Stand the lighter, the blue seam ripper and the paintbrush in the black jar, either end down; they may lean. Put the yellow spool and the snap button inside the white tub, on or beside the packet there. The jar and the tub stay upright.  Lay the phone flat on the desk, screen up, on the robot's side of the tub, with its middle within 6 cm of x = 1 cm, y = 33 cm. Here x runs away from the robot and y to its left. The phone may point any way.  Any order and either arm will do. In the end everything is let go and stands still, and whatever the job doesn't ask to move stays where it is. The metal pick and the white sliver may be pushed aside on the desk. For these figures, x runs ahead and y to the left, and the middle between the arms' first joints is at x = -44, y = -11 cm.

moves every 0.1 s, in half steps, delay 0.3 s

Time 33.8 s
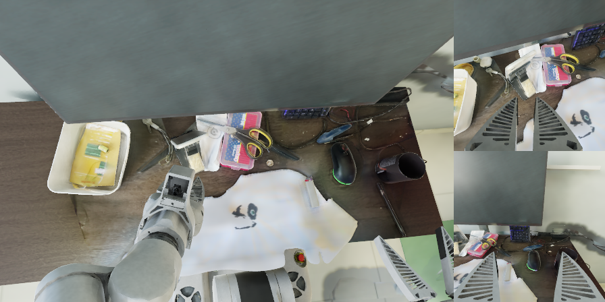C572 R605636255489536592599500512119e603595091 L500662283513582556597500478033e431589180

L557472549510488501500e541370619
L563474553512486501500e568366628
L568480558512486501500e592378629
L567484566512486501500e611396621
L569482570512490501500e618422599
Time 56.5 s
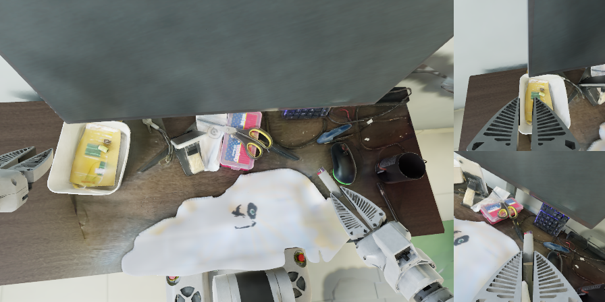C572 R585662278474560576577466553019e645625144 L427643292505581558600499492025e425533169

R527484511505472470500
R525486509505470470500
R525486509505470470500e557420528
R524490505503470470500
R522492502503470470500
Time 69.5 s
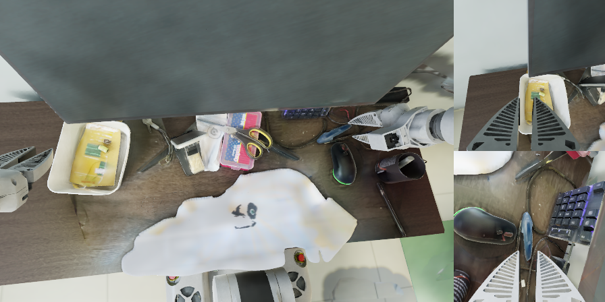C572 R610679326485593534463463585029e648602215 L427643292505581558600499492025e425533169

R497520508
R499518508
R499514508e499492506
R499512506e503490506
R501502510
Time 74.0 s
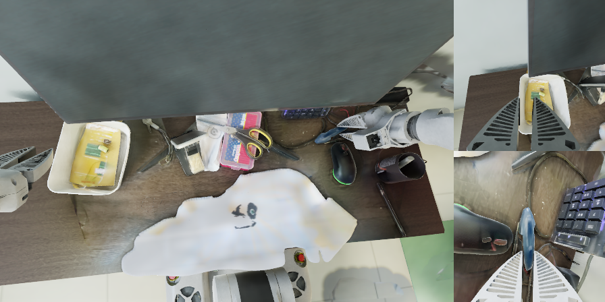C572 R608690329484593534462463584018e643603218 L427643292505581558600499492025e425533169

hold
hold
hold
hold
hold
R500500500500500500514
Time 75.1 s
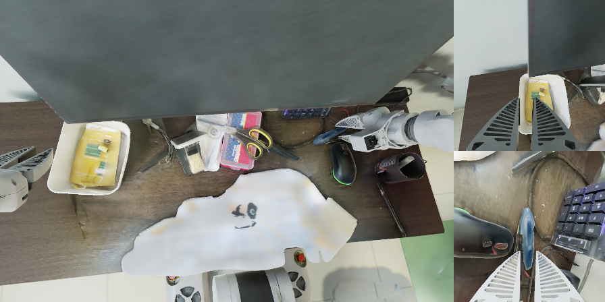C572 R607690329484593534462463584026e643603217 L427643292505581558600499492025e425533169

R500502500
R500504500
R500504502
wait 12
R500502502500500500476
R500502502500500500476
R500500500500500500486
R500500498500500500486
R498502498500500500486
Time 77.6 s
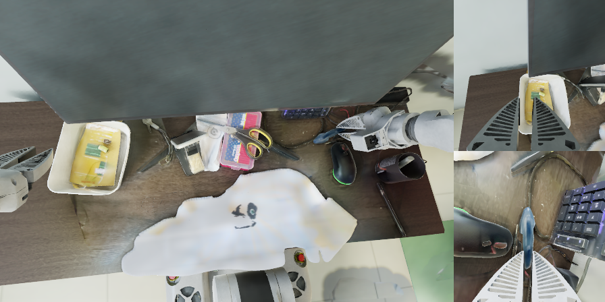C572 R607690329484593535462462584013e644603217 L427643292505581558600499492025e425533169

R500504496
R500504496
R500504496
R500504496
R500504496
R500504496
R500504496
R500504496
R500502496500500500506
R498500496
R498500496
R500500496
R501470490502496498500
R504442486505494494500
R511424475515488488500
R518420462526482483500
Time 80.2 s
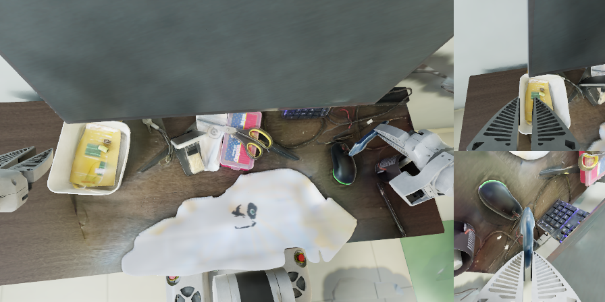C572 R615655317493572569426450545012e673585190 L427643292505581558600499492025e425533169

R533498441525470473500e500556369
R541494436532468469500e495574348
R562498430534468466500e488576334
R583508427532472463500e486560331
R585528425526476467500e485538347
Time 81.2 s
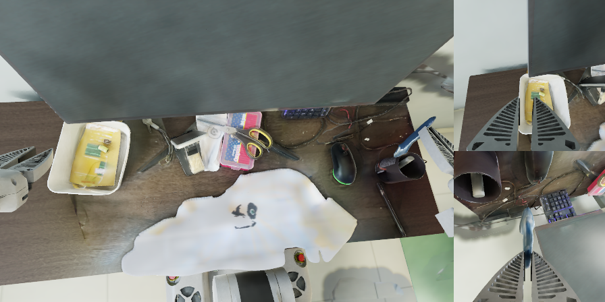C572 R627637308480535592404474489012e672597150 L427643292505581558600499492025e425533169

R522512480515488492500
R511506489509494495500
R511504493506496497500
R507502491509492495500
R509504491509492495500
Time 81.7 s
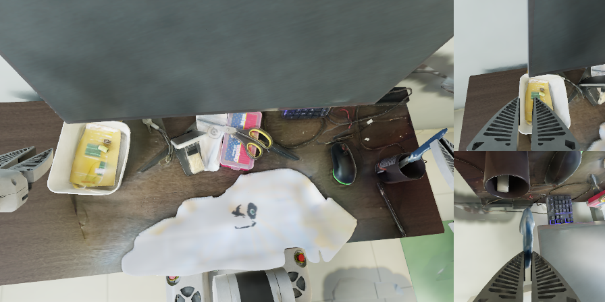C572 R634638302471521593404490472012e669598140 L427643292505581558600499492025e425533169

R509502495509494495500
R507502495507494495500
R507500495506494497500
R507500495506494497500
R504500496
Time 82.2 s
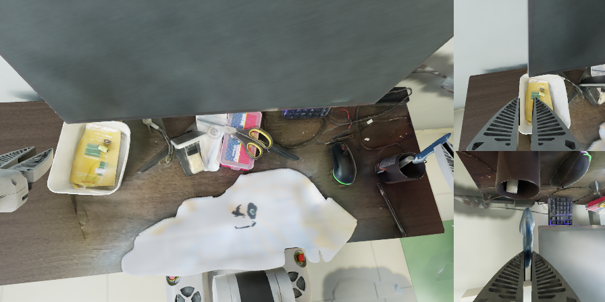C572 R636639300466517593406497467012e668600139 L427643292505581558600499492025e425533169

hold
R496502500
R496502500
R496500498
hold
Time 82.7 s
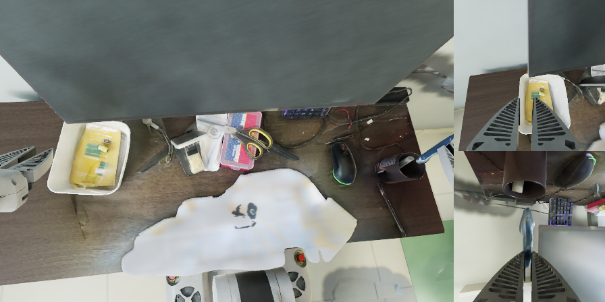C572 R638639300464514592407500464011e668600139 L427643292505581558600499492025e425533169

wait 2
R498516498
R500532498
R504536500
R504530500
R504540498
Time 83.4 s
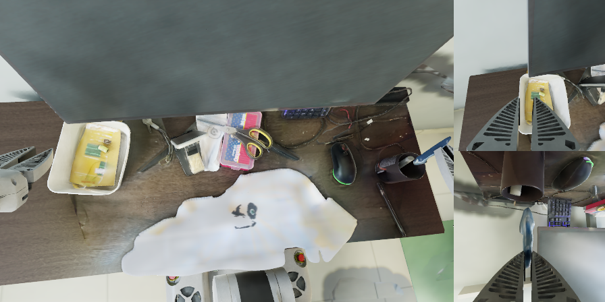C572 R637642299464514592407499463011e667601140 L427643292505581558600499492025e425533169

R504550496
R508546499
R508538501
R506530501
R504514502
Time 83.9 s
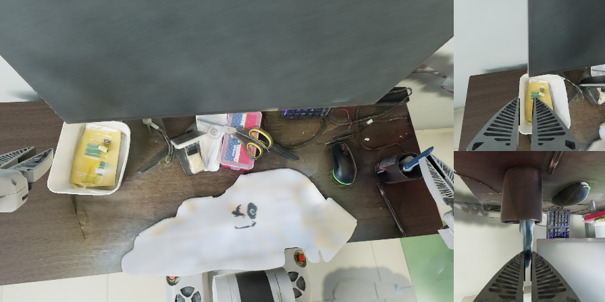C572 R637653297463515592407499463011e664606141 L427643292505581558600499492025e425533169

R502512502
R500518500
R502518500
R504512500
R502510500
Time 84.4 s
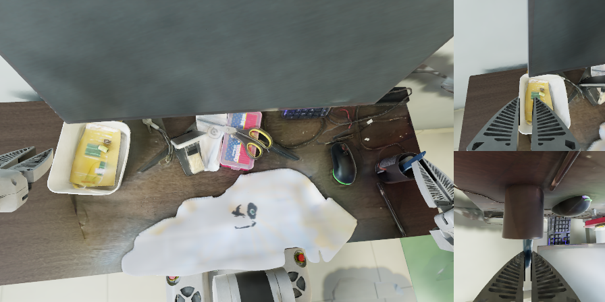C572 R638660297464514592407500463011e661611142 L427643292505581558600499492025e425533169

R500510500
R500510500
R500510500
R500510500
R500506500
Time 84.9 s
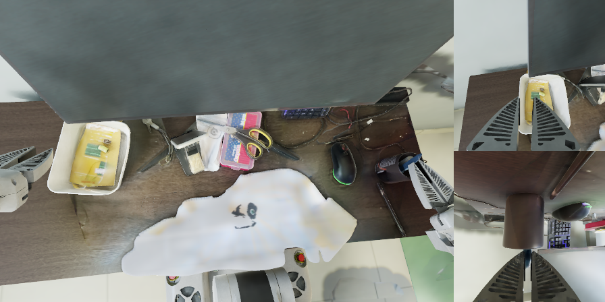C572 R639664297464514592407500464011e659614143 L427643292505581558600499492025e425533169

hold
hold
hold
R500500500500502500526
R500500500500502500526
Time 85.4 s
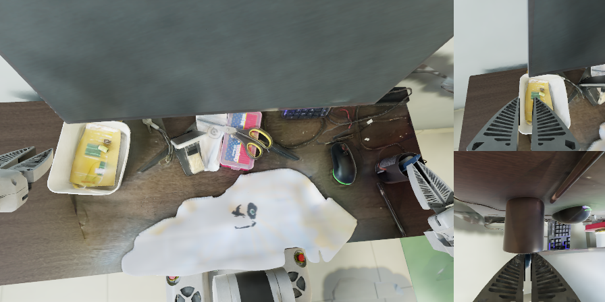C572 R639666296464514592407500464011e658615143 L427643292505581558600499492025e425533169

R500500500500500500515
hold
hold
hold
hold
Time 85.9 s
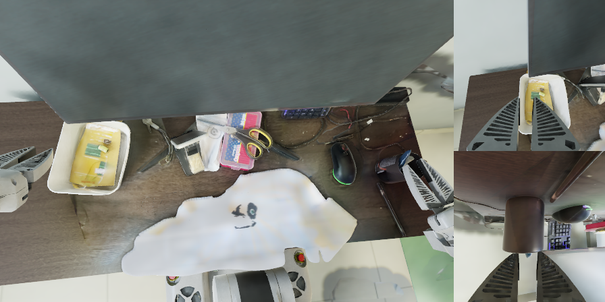C572 R639666297464514592407500464035e659614143 L427643292505581558600499492025e425533169

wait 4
R505460489
R508420479
R507430458490500497500
R501460438478500496500
R496500423469500493500
R493534415463500490500
R497550417463500490500
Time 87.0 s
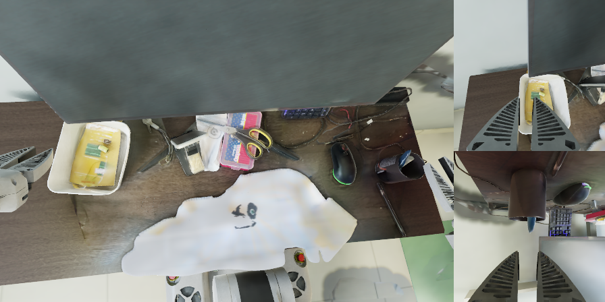C572 R641649293465515593406501465035e665602136 L427643292505581558600499492025e425533169

R501554422465502490500
R503558434471504491500
R503560440475502491500
R503558452477502493500
R503558458479502494500
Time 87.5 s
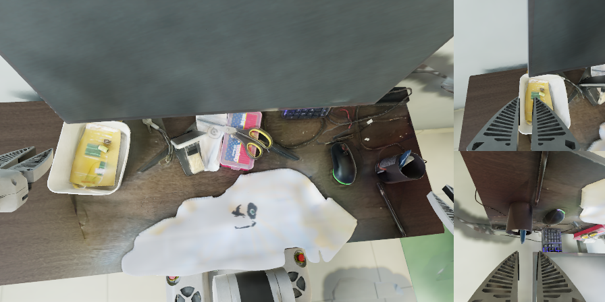C572 R641655276468542585406500465035e671583126 L427643292505581558600499492025e425533169

R501534476488500497500
R502528482490500497500e494510495
R502534480490502497500e494512495
R500534480490502497500
R503520490494500497500
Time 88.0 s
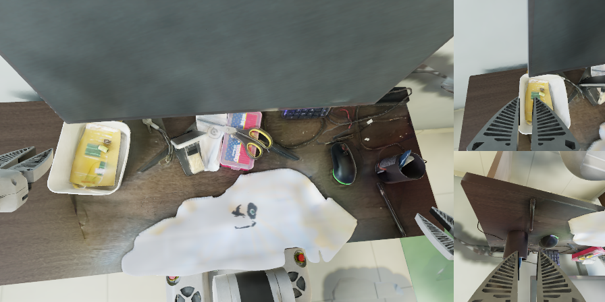C572 R641667265472557577406499466035e672578124 L427643292505581558600499492025e425533169

R501518492496500498500
R501520488494500497500
R501520488494500497500
R503516490494500497500e496510498
R503514492e494512495
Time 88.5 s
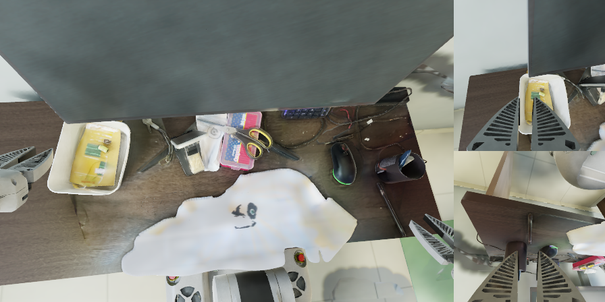C572 R641674262474562574406499467035e671579124 L427643292505581558600499492025e425533169

R500508496
R500508496498500498500
R500508496
R502510496496500498500
R500506498
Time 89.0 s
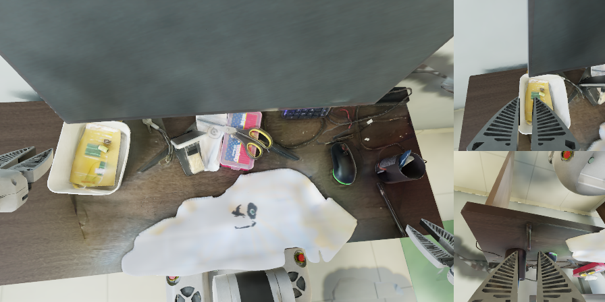C572 R641677259475565571406499467035e671580124 L427643292505581558600499492025e425533169

hold
R502498504
R502498504
R504498502
R502498502
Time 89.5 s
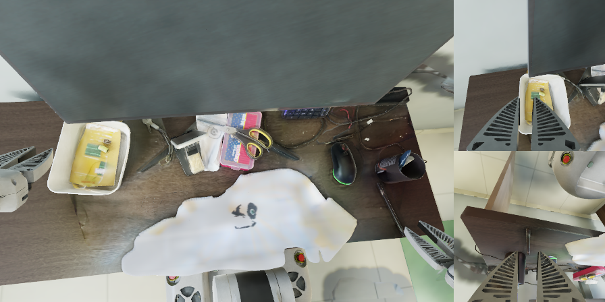C572 R641679258475567570406500467035e671580124 L427643292505581558600499492025e425533169

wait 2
R502516500500500500492
R502532498500500500492
R502534500
R502520504
R499516506
R500516504
R499514506
R497510506
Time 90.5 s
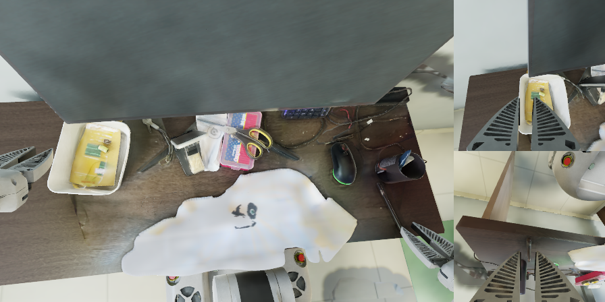C572 R642685258475567570405499467027e671583126 L427643292505581558600499492025e425533169

R498510504
R498510504
R500510504
R500508504
R500506502
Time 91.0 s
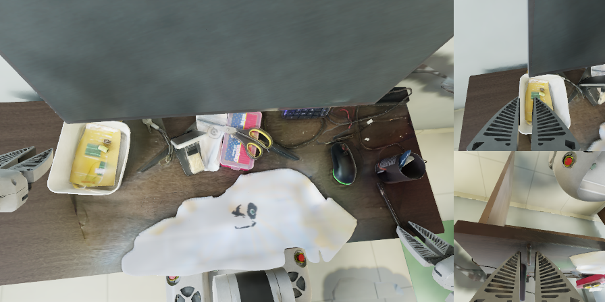C572 R642689259475567570405499467027e671584128 L427643292505581558600499492025e425533169

hold
hold
hold
hold
hold
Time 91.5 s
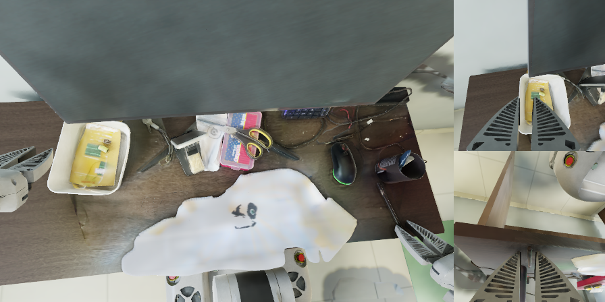C572 R642690259475567570405499467027e671585129 L427643292505581558600499492025e425533169

hold
hold
R500500500500498500473
R500500500500498500473
R498498500500500500493
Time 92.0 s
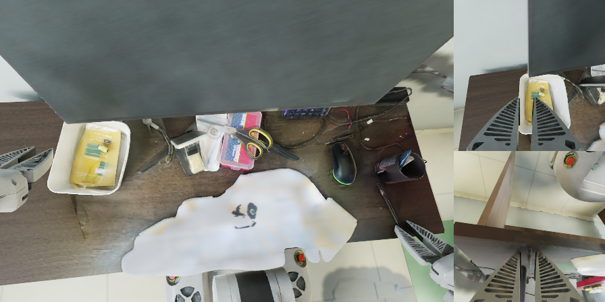C572 R642690259475567570406500467027e671585129 L427643292505581558600499492025e425533169

R498498500500500500494
R500500498500500500494
R500500498500500500494
hold
hold
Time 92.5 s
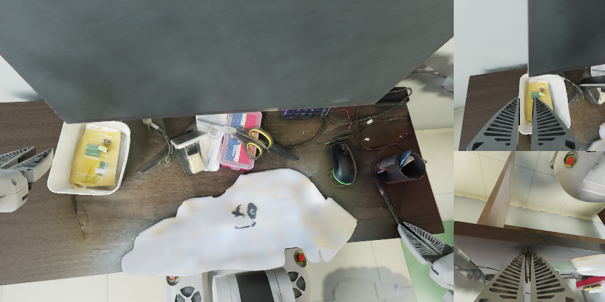C572 R641690259475567570406500467007e671585128 L427643292505581558600499492025e425533169

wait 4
R500470500500502502507
R500442498
R495426473491512513500
R491416455483524522500
R491422453483528526500
R494428459483528526500
R500436478483528524500
R501448490483528524500e489518491
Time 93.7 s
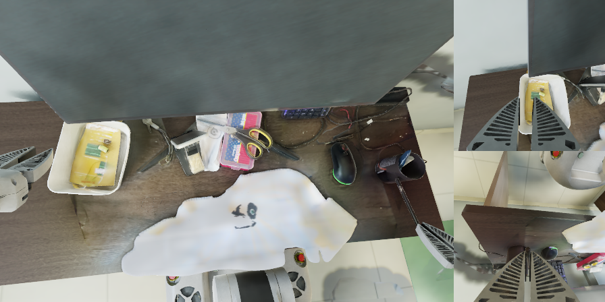C572 R641670257476567570403489477007e670579121 L427643292505581558600499492025e425533169

R500456500485528525500e496526504
R500452514489528525500
R502458518487526525500
R504462519487526525500
R502462520487526525500
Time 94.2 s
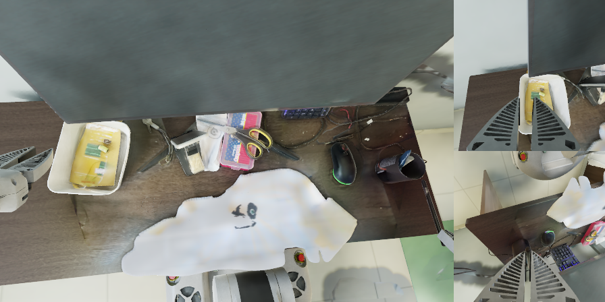C572 R641655254478571567406465506007e668578118 L427643292505581558600499492025e425533169

R504462523487528525500
R506462523487528525500
R504462521485528525500
R504464521485528525500
R504464521487528525500e511502527
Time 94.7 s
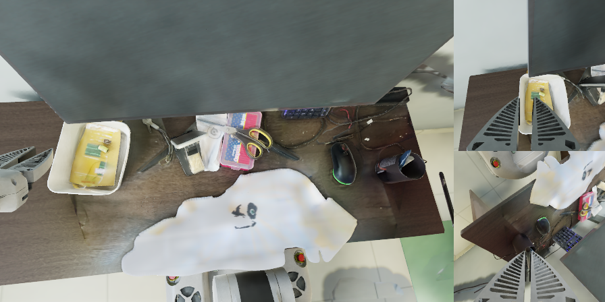C572 R641644259477574564422447533007e672577123 L427643292505581558600499492025e425533169

R506466521487528525500e509504527
R505460525487528525500
R503462525487528525500
R503466525487528525500
R503468525487528525500
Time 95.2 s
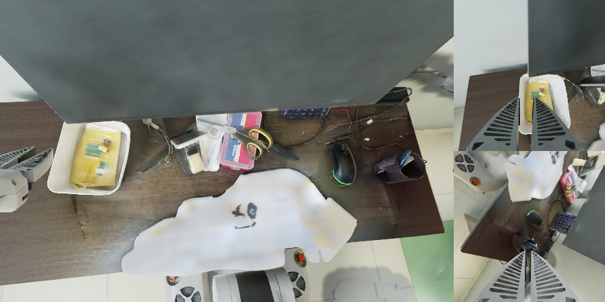C572 R642635264476576560447438558007e675575130 L427643292505581558600499492025e425533169

R503470525487528525500
R501472526487528525500
R501472526487528525500
R501474526487528527500
R503476526487528527500
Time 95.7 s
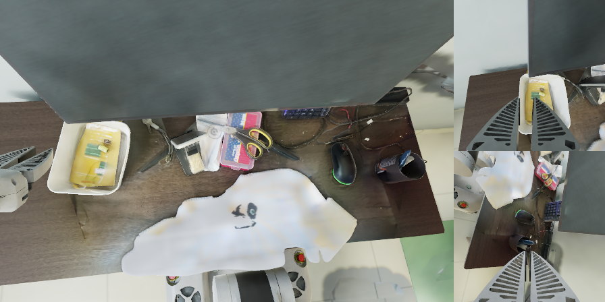C572 R643628269474578557475437574007e677574136 L427643292505581558600499492025e425533169

R503480526485528525500
R501482526485528525500
R499486528487528527500
R501488528487528527500
R501490530487528525500
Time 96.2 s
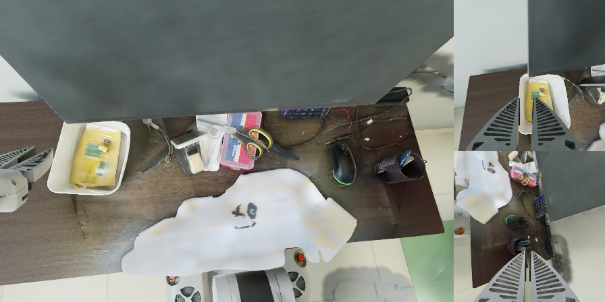C572 R645622276470578555512446584007e679573145 L427643292505581558600499492025e425533169

R500494532487528525500
R500498532487528527500
R502502532487528527500
R500506532487528525500
R500506532487528525500
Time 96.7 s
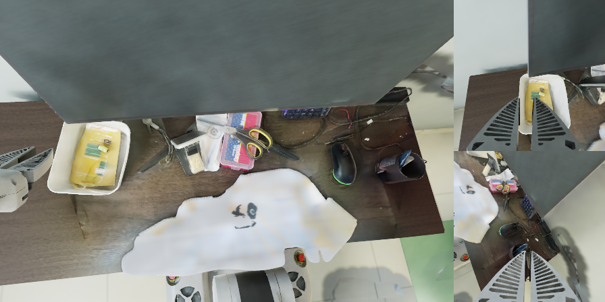C572 R646620282466578553545463582007e680573155 L427643292505581558600499492025e425533169

R499506528487526523500
R499504524490522521500
R500504520492516517500
R501502512495510510500
R497502510495508508500
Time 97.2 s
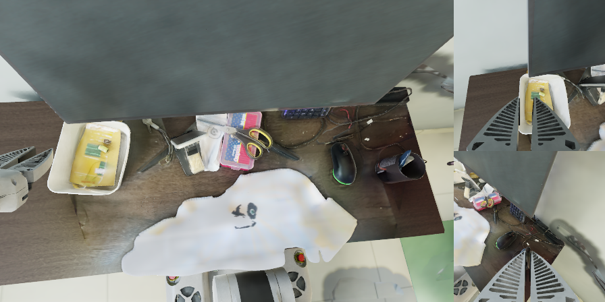C572 R647622290463576554569484570007e679572163 L427643292505581558600499492025e425533169

R495502510495508510500
R497504510495510510500
R497504510495510510500
R497502510495510510500
R497502510495508510500
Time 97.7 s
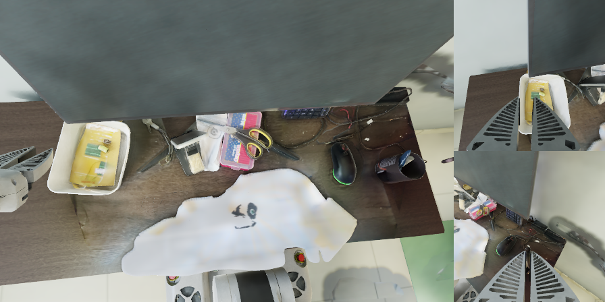C572 R647623293461575554577494564007e679572167 L427643292505581558600499492025e425533169

R497502506497504506500
hold
R496500500
R494500499
R494500499
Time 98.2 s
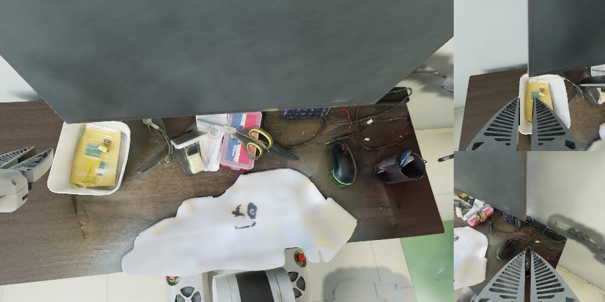C572 R648623295461574554581500559007e678571169 L427643292505581558600499492025e425533169

hold
hold
hold
hold
hold
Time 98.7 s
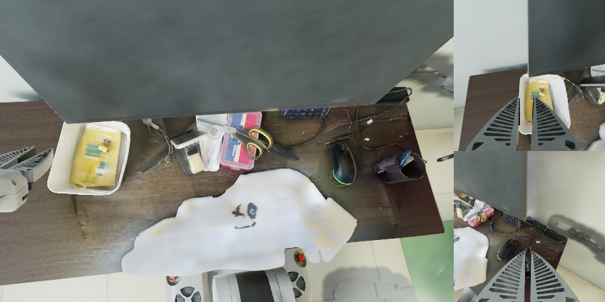C572 R647623295460574554581501559007e678571169 L427643292505581558600499492025e425533169

R500520500
R500538500
R498544500
R500546498
R500546498
R500546500
R498552500
R498560500
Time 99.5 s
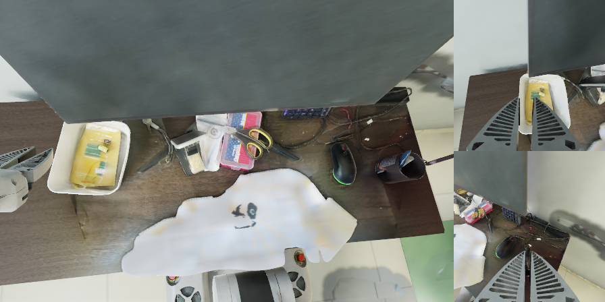C572 R647633295460574554581501559007e678573167 L427643292505581558600499492025e425533169

R498558500
R500548502e498518500
R498538502e498518502
R500498516
R503504510
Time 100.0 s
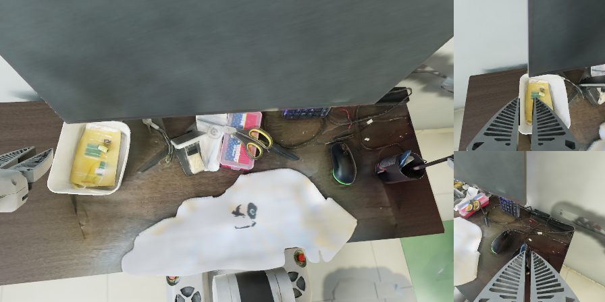C572 R647649294460575553581502559007e678574166 L427643292505581558600499492025e425533169

R504518504
R502518502
R498514502
R498512500
R498510500e498516500
